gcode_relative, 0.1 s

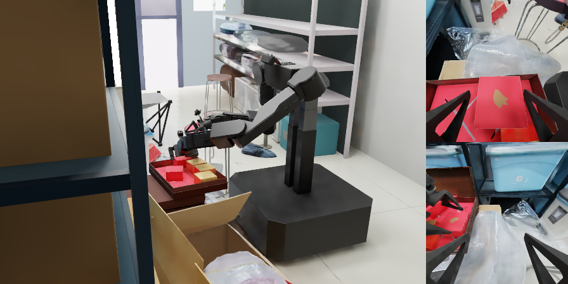R 388 -337 111, 92 1 -39, 0 -100 -2, 99. L 485 -184 44, 2 -70 -72, -100 -3 0, 99. Camera 989 1685 829, -32 -88 -34, -94 34 0

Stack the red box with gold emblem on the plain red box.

T2 G91 G1 X0.0 Y0.0 Z0.0 A0.0 B0.0 C0.0 S99.7
